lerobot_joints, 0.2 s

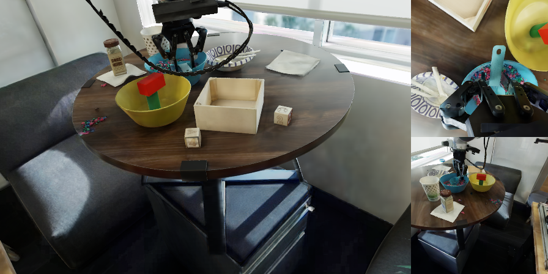R joints -4 26 4 -98 -2 126 -61, 666 -7 64, 0 1 -100, -87 49 0, 41. Camera 227 -580 371, 51 61 -61, 71 -70 -11
{"j1.pos": -4.3, "j2.pos": 26.0, "j3.pos": 4.0, "j4.pos": -98.1, "j5.pos": -1.8, "j6.pos": 125.6, "j7.pos": -60.8, "grip.pos": 46}

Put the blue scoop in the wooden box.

{"j1.pos": -4.1, "j2.pos": 25.4, "j3.pos": 3.8, "j4.pos": -98.6, "j5.pos": -2.2, "j6.pos": 125.5, "j7.pos": -60.7, "grip.pos": 46}
